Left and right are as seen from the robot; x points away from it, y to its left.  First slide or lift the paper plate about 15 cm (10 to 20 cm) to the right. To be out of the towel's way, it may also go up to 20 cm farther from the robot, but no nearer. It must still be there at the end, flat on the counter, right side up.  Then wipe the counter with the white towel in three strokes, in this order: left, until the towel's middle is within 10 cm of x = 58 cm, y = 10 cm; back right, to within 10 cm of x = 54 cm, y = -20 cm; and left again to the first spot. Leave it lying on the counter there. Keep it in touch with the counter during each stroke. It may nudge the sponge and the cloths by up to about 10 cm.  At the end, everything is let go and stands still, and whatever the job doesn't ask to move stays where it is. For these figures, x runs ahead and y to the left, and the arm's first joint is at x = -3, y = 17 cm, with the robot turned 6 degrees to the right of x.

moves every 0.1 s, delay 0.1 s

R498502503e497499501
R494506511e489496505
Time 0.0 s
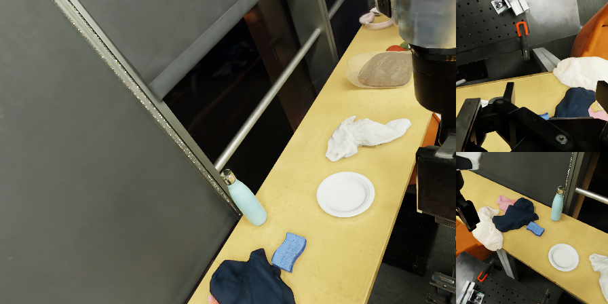C536 R532574294498599490430491429088e643474266

R488514525501501500500e476492511
R481523542502502500500e461489519
R476534559503502499500e445487529
R473545572503502498500e431487540
R473556582503501498500e421491551
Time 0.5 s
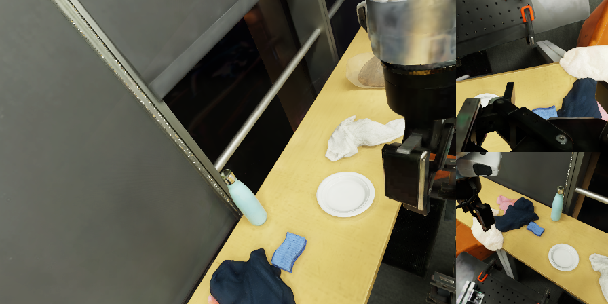C536 R528580305496600493428493431088e634472270

R476567589503501497500e415497562
R481578592502500497500e414506571
R488586592502500497500e416516578
R496592589502499498500e422526581
R503595582502498498500e431535581
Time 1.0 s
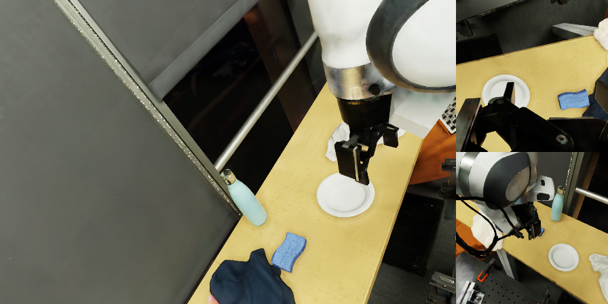C536 R523605337498600498425497434088e608472289

R510595573e442542580
R513590562e453546575
R515582551e463547566
R515571542e473543556
R512556532501497500500e481537543
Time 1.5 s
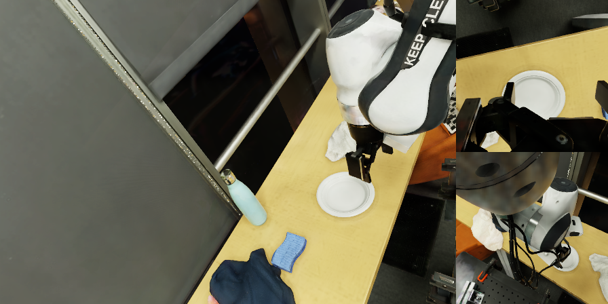C536 R529639360500600498425499434088e588485314

R507537523502497500500e488526529
R501519515502497501500e494515516
R497506510
R496499507
R497497506
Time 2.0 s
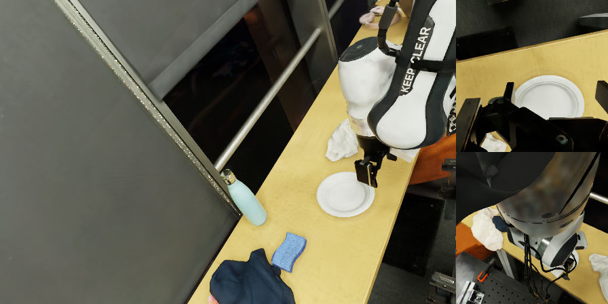C536 R532652366500600498426499433088e583494324

R498497506
R499498504
R500498503
R501499502
R502499501
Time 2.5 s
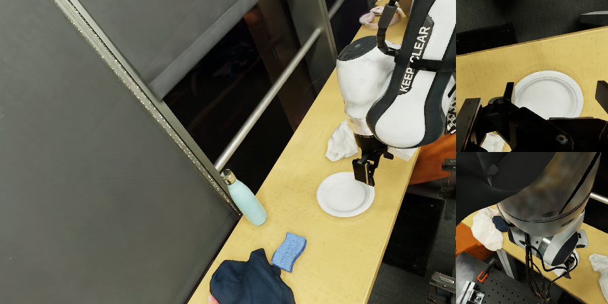C536 R531651367500600500427499432088e583494324

R502499501
hold
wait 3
R498511499500501499500
R495522499500502499500
R491536499500503500500
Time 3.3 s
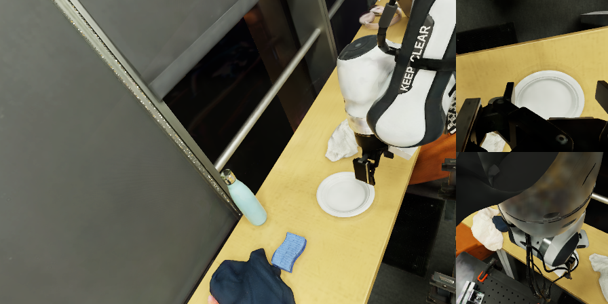C536 R532652368500600500427500432088e583495325

R487548500500505500500
R485554501500506500500
R484557502500507499500
R483558502500507499500
R483555503500507499500
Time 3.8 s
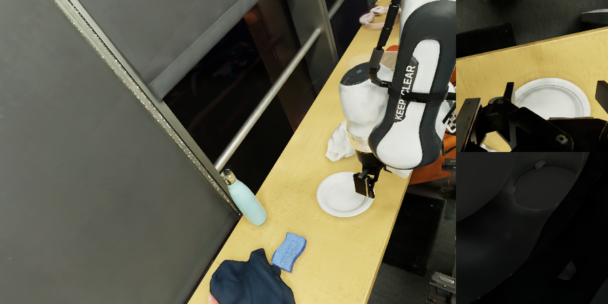C536 R529665367500600499425499433088e576504329

R483555503500507500500
R485552503500507500500
R487548503501506500500
R489540503501506500500
R491534502501505499500
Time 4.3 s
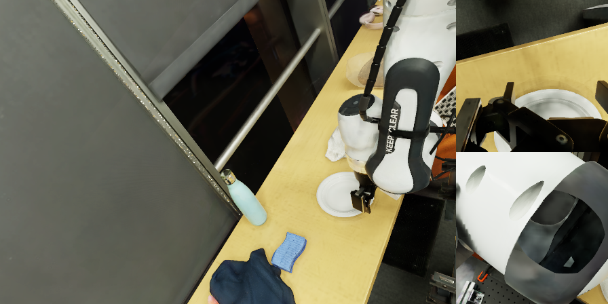C536 R526682367500600499423499436088e569518334

R492529501500505499500
R493522501500504500500
R495518500500504500500
R496517500500504500500
R497516499500504500500
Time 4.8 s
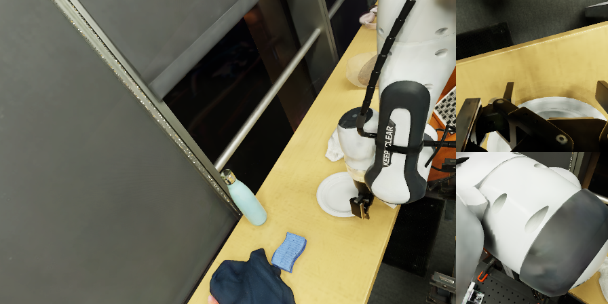C536 R524689368500600499423499437088e566526335

R497517499500504500500
R497515499500504500500
R498515499500504500500
R498516499500504500500
R498514498500504500500
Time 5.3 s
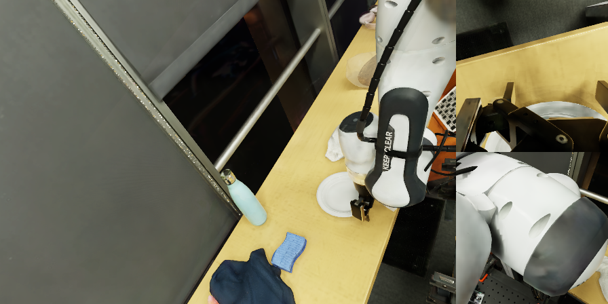C536 R524692368500600499423499437088e566529336

R498512498500504499500
R498509498500504499500
R497507499500504499500
R498507498500504499500
R498507498500504499500
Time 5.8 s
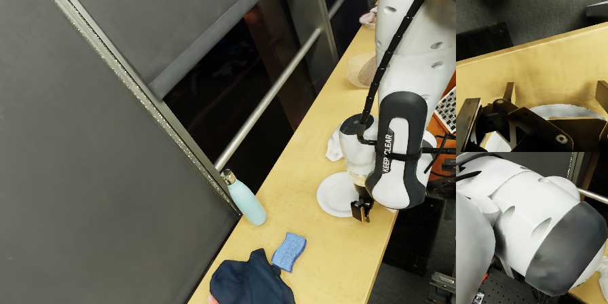C536 R524694368499600499422499437088e565530336

R499506497500503499500
R499505498
R499502499
hold
hold
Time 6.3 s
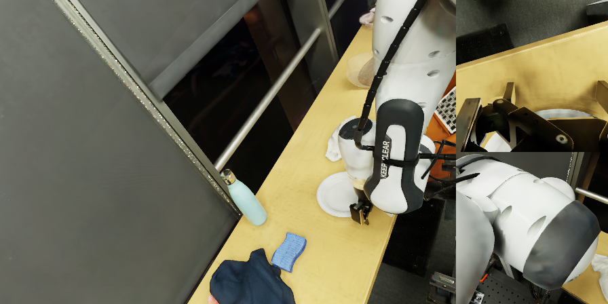C536 R523696367500600500421500439088e564532335

hold
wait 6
R498500504
R494501509
R489502512500501500500
R486503515
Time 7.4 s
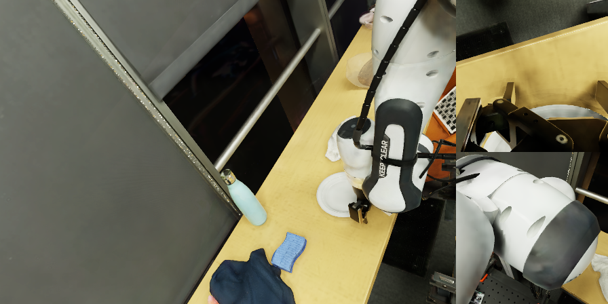C536 R523695369500600500420500439088e564532335

R482504515500502501500
R480506515501503501500
R476506515501503501500
R474507516501504501500
R469507521502505501500
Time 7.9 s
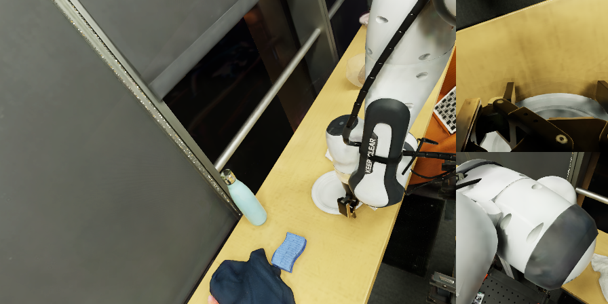C536 R516695375499600502419500441088e563534335

R465507527502505502500
R469508526502505501500
R470508531502505501500
R471509535503506501500
R471509538504506501500
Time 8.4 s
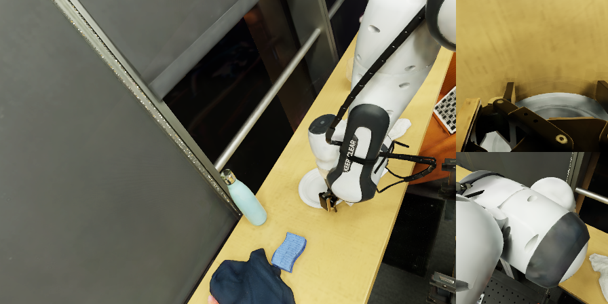C536 R505694383497600504415499447088e562540335

R473509543504506501500
R475509545504506501500
R476509547504507502500
R480509546504506502500
R485510542504506501500
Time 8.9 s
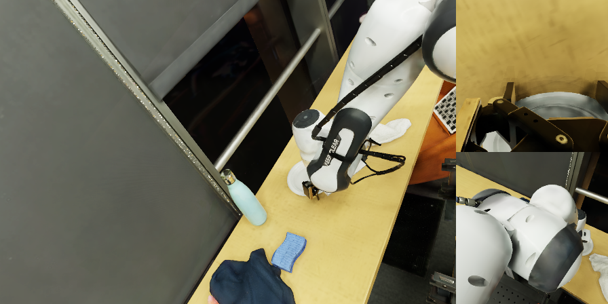C536 R496694398495599509412500453088e561549336

R489511534503505501500
R492510529502504501500
R494509525502503501500
R496508522501503501500
R497507519
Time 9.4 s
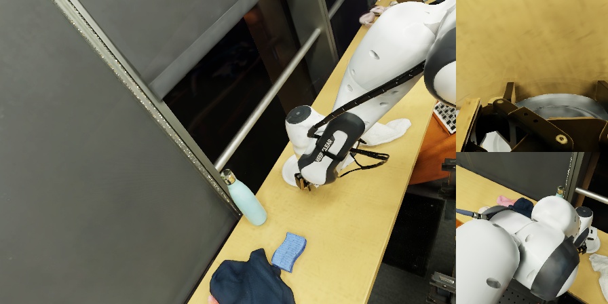C536 R492695409494599512409500458088e562559336

R498506516
R499506515501502500500
R499506514
R500506513
R500506511501502500500
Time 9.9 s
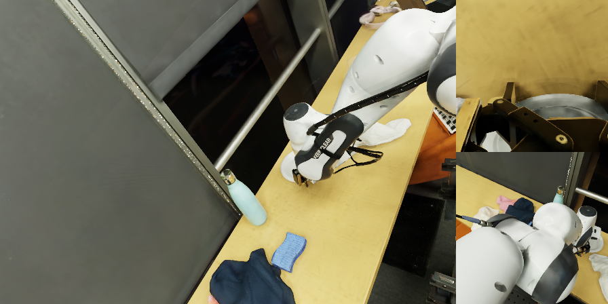C536 R491695413494599513409500459088e564563337

R501506508
R501506506
R502505504
R502505503
R502505503
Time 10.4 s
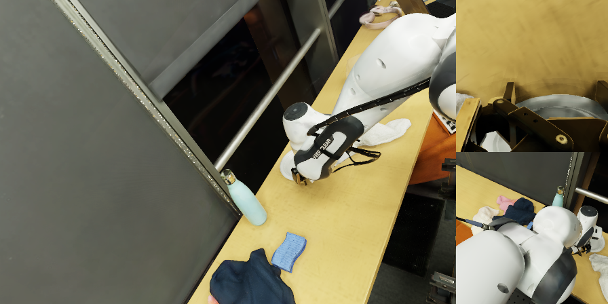C536 R490695415493599514408500460088e564566337

R503504502
R502504502
R502503501
hold
hold
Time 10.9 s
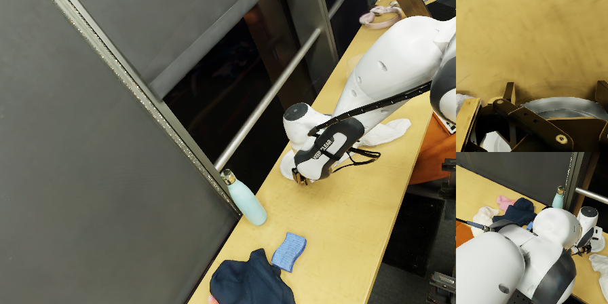C536 R491696416494599514408500461089e564567337

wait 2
R504494494500497500500
R507487488499494499500
R512475488499490499500
R515462490498486498500
R520444495497482498500
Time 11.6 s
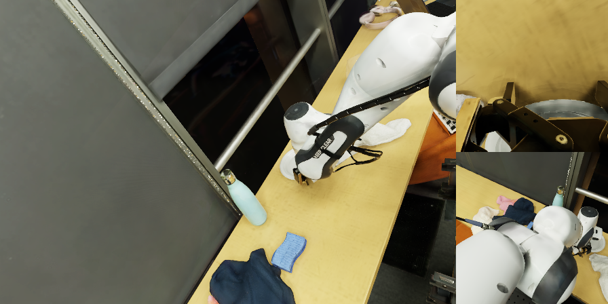C536 R492695415495599513409501458089e565564338

R525430499497479498500
R531433500496478498500
R536441498496478497500
R542457496495479497500
R544470495495479497500
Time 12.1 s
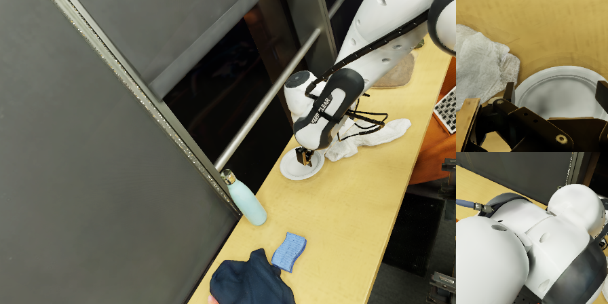C536 R501677422494599511419502441089e569546343

R546481497496480497500
R547486500496480497500
R544489501496481498500
R542488503497481498500
R542488504497481498500
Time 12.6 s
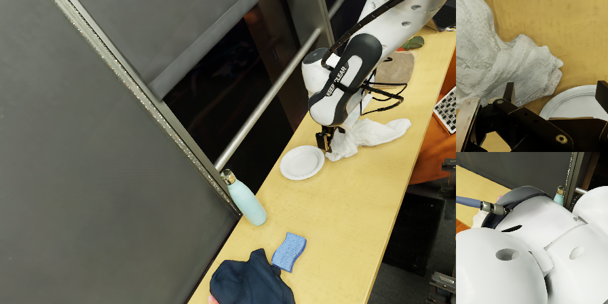C536 R518674427496600506432502427089e578539348

R540487504497482498500
R540487505497482498500
R539486506497481499500
R538487506497481499500
R535489505497482499500
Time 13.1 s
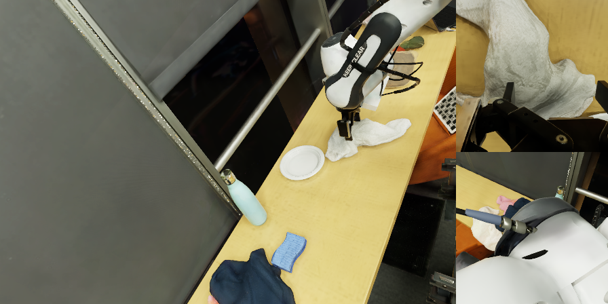C536 R535674434498600502446501416089e586537353

R530491504498483499500
R522493502498484499500
R512498500499487499500
R504502498500490500500
R499505497500493500500
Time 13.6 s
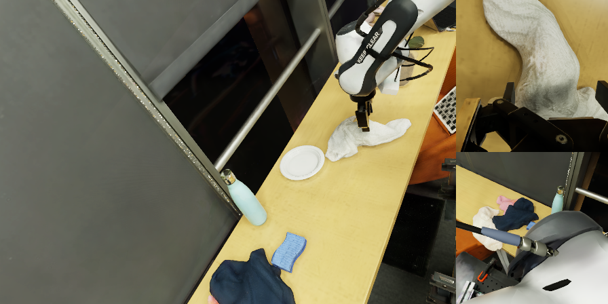C536 R547674438500600500457500410089e593538356

R497507498500494501500
R497506500501494501500
R497506502501494501500
R497505504501494501500
R497505504502494501500
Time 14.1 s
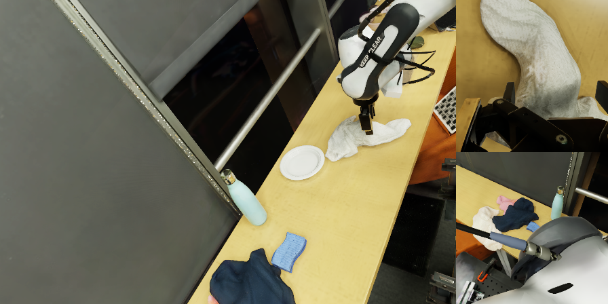C536 R548678437501600498459499409089e593540356

R496502504502495501500
R496500503502495501500
R495497504502495501500
R495496504502495501500
R495495503502495501500
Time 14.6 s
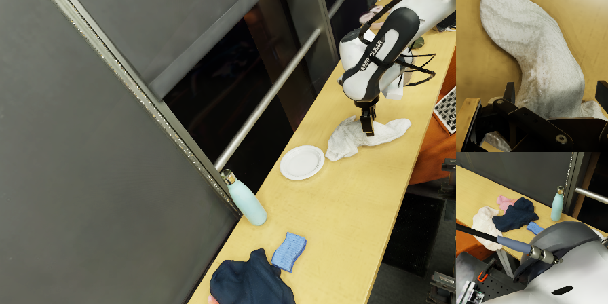C536 R549680437501600498459499409089e593542357

R495495503502495501500
R495496502501496501500
R496497501501497501500
R497498501
R499498500
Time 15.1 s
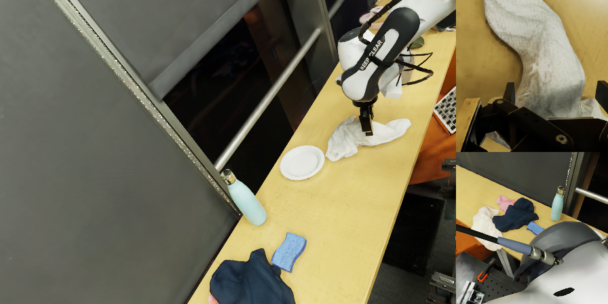C536 R548679438501600499463499407089e593542357

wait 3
R501499498
R501499498
R501499498
R501499498
R501499498
hold
hold
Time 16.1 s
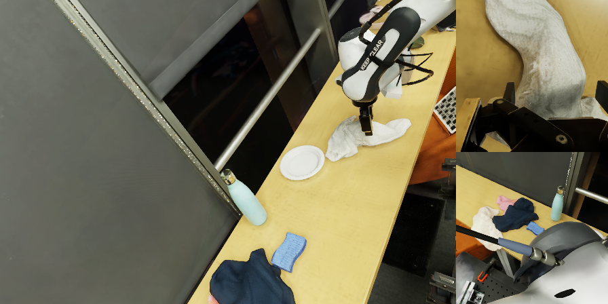C536 R548679438500600500463500407089e593542357

hold
hold
hold
hold
hold
